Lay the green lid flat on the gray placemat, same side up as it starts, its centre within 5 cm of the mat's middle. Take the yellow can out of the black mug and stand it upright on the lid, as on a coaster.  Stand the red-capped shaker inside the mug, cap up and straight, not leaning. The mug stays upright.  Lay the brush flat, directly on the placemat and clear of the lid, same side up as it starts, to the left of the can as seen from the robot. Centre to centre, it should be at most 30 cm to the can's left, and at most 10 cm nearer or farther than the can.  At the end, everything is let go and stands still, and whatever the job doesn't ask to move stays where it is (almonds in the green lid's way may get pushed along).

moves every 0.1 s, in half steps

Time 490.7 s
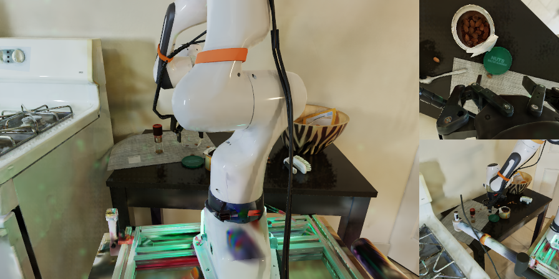C524 R483614495500600499413499450088e506467414

R483614535
R490584530
R492544525
R493516523
R493500519
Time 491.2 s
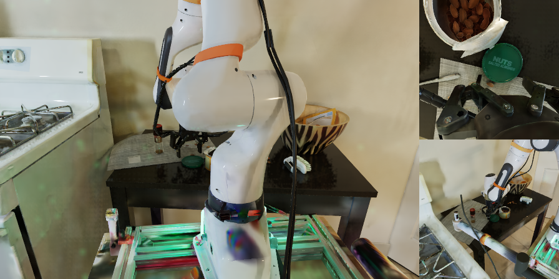C524 R482628497500600498414499450088e502475426

R494494517
R496494515
R497496510
R499498506
hold
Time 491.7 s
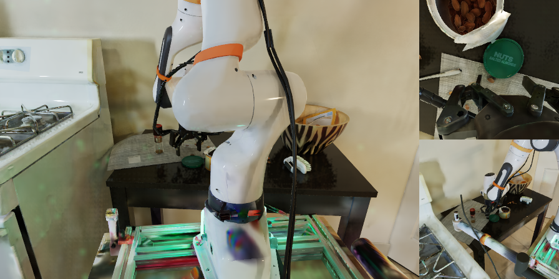C524 R481627499500600500414500449088e502475426

hold
hold
hold
R495510497500486500500
R489518494500472500500
R493524493500476500500
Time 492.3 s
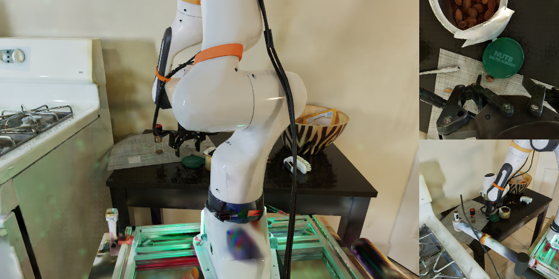C524 R480628498500600500418500442088e501476426

R499526492500486500500
R507522491500494500500
R513518490
R516512486
R519506479
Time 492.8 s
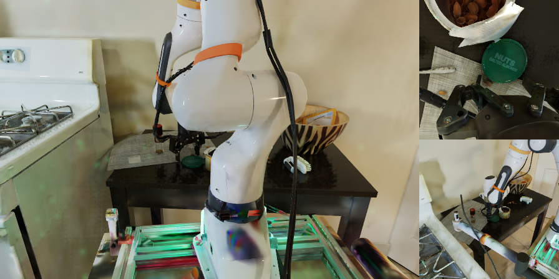C524 R481632497500600500421500439088e501477429

R520502473
R522498469
R521496467
R521494467
R521496467
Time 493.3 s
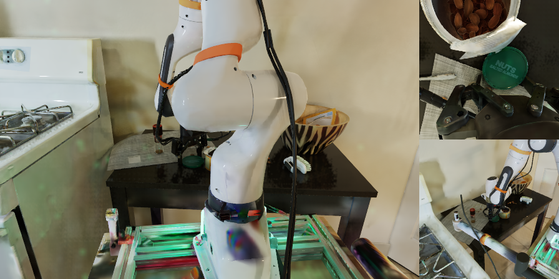C524 R483633495500600501421500438088e502477428

R521496467
R518496469
R516496471
R512496474
R513496476
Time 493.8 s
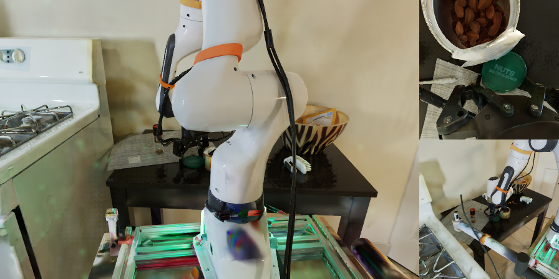C524 R484633493500600501421500438088e503477428

R509496478
R506496485
R501496494
hold
R497496505
